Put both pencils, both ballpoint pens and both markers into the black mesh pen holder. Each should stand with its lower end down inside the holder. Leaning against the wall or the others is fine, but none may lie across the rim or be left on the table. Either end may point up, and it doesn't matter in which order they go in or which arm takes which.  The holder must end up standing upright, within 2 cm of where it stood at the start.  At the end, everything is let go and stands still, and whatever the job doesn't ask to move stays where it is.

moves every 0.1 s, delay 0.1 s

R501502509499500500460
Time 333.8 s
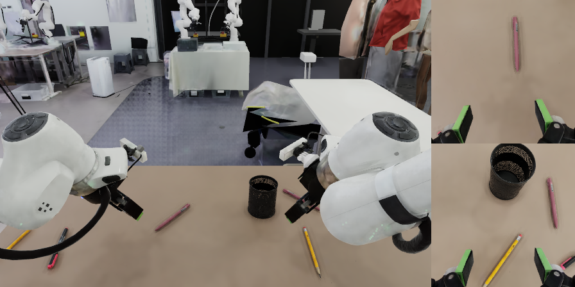C527 R551624395481586547578484561081e599511276 L444623395520586547583511445082e394512274

R503504519499500499460
R504506529497500499460
R504506532496500498466
R504505532493500497476
R504505532492500497485
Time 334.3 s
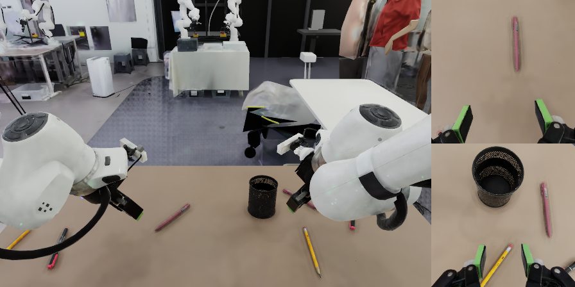C527 R552626406483589543578485561044e596512286 L444623395520586547583511445081e394512274

R505506532491500496495
R505506532490500495500
R504506531489500495500
R505506532488501495500
R506507531488500495500
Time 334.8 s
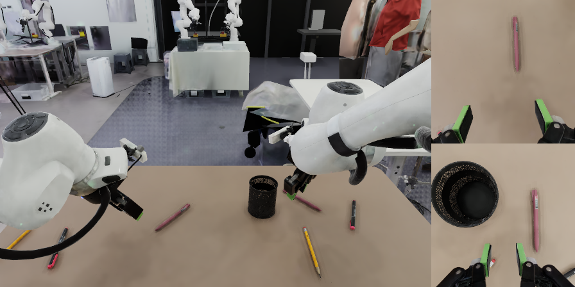C527 R554630421491596526577490563034e591516304 L444623395520586547583511445081e394512274

R505507532488500494500
R504507531489500494500
R504508529489501494500
R503505518493501497500
R503504515494500497500
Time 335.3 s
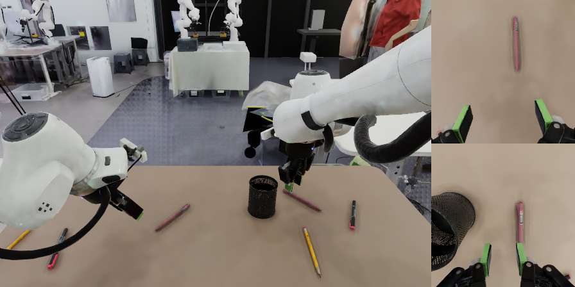C527 R557635436500600507577496564034e586527322 L444623395520586547583511445081e394512274

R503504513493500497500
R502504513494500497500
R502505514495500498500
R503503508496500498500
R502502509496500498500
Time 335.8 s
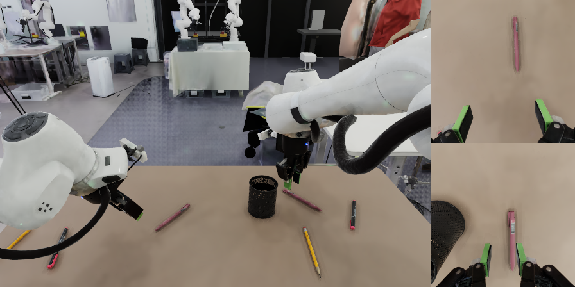C527 R557637441504600497576499564034e584535332 L444623395520586547583511445081e394512274

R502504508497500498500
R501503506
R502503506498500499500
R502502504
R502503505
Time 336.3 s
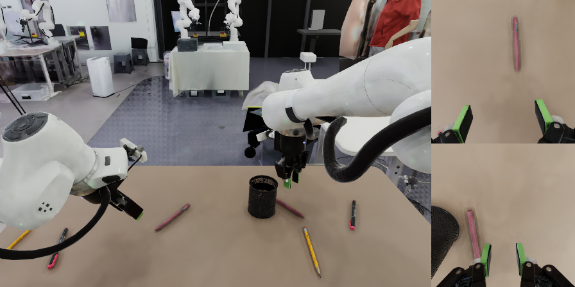C527 R558639444507599492577500564034e583540337 L444623395520586547583511445081e394512274

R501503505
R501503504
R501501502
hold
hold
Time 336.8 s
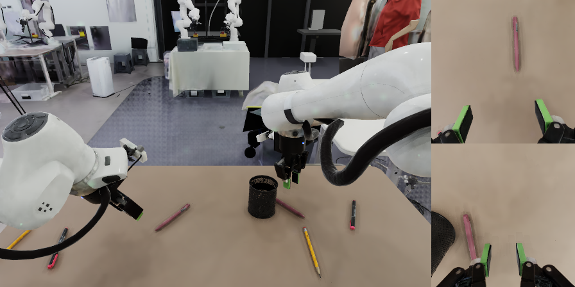C527 R558641446507599492577500564034e583542338 L444623395520586547583511445081e394512274

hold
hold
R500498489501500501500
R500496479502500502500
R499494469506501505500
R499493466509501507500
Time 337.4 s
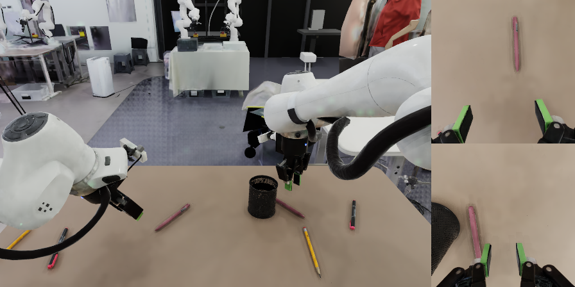C527 R558639441505600494577500564034e584537334 L444623395520586547583511445081e394512274

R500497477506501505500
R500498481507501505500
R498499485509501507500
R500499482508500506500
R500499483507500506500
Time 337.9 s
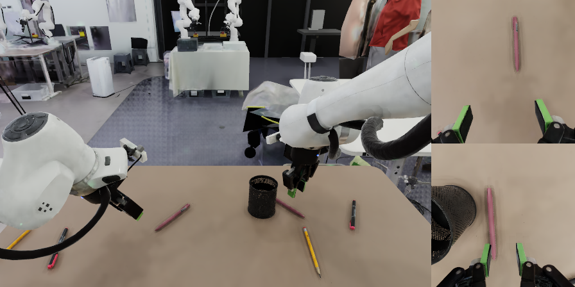C527 R558637429494600508578499563034e588524319 L444623395520586547583511445081e394512274

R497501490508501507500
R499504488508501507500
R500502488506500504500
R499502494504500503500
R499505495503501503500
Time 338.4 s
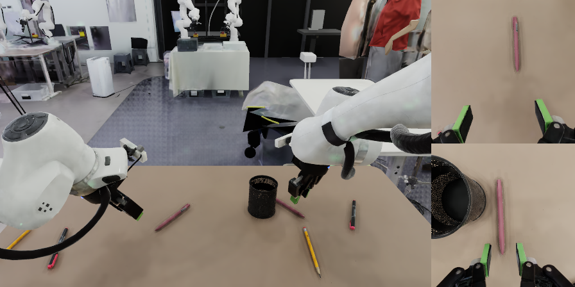C527 R558637424485597519578499562034e591519310 L444623395520586547583511445081e394512274

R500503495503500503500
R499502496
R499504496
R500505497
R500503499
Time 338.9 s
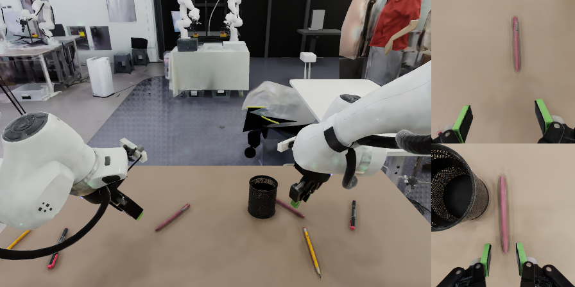C527 R558639422483596522578500562034e592518309 L444623395520586547583511445081e394512274

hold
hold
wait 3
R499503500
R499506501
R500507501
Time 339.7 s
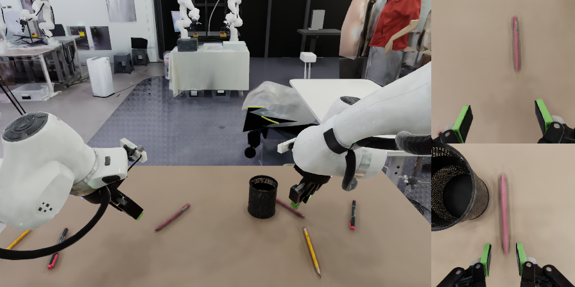C527 R558640421482596522578500562034e592518309 L444623395520586547583511445081e394512274

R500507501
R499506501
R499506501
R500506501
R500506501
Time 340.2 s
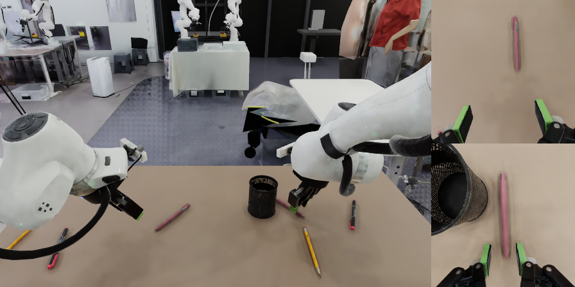C527 R558644422482596522578500562034e591519312 L444623395520586547583511445081e394512274

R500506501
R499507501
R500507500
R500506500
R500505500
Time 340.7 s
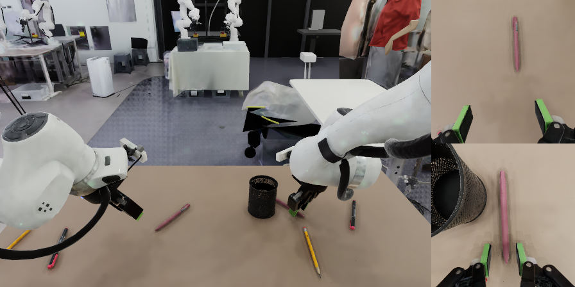C527 R558647422482596522578500562034e590520314 L444623395520586547583511445081e394512274

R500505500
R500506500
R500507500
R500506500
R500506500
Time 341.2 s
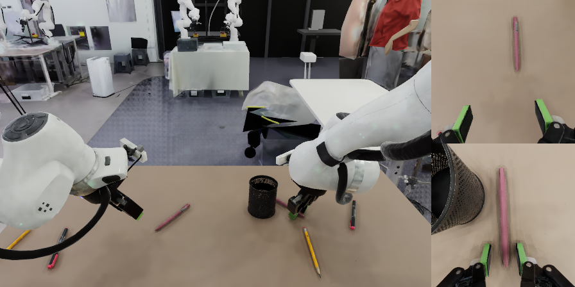C527 R558650422482596523578500562034e590521315 L444623395520586547583511445081e394512274

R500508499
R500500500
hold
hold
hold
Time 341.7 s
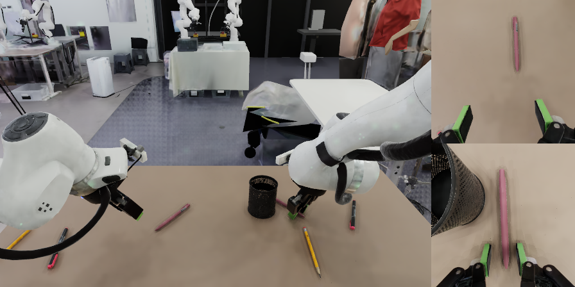C527 R558650422482596523578500562034e590521315 L444623395520586547583511445081e394512274

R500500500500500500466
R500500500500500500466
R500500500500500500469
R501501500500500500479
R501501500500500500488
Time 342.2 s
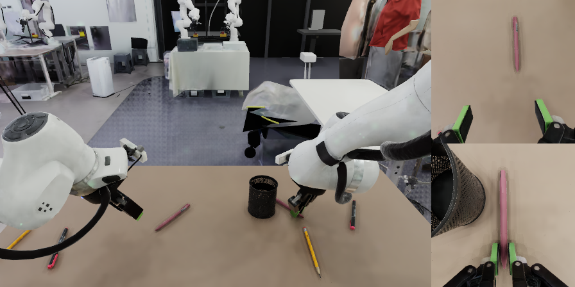C527 R557649422482596523578500562010e590521315 L444623395520586547583511445081e394512274

R501501500500500500490
R501501500500500500490
R501497500500500500490
R502494500
R502487501498502501490
R501482502496504502490
R500477503492509504490
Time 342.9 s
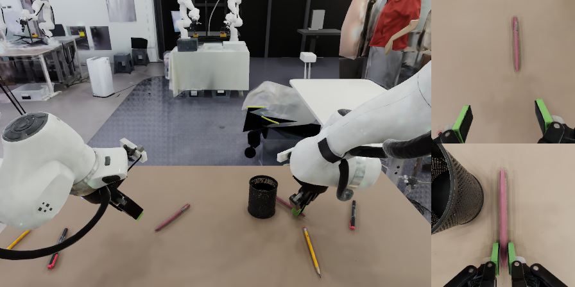C527 R558647423482596521580502561009e591521314 L444623395520586547583511445081e394512274

R500476503488512505490
R498473503487513506490
R497471504487513506490
R496472503487513506490
R495472503487513506490
